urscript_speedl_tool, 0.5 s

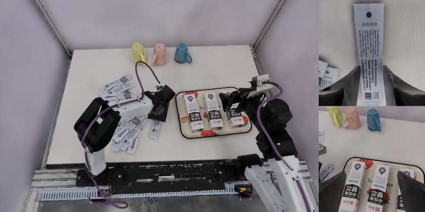R 266 626 380, -33 16 93, 94 8 32, 83. L -18 879 383, 8 94 32, 97 0 -23, 34. Camera 907, -1 89 46, 100 1 0

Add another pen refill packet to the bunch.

speedl(in_tool([0.000, 0.000, 0.000, 0.00, 0.00, 0.00]), a=5) # right
rq_move(0) # right
speedl(in_tool([0.004, 0.000, -0.011, 0.00, 0.00, 0.00]), a=5) # left
rq_move(105) # left
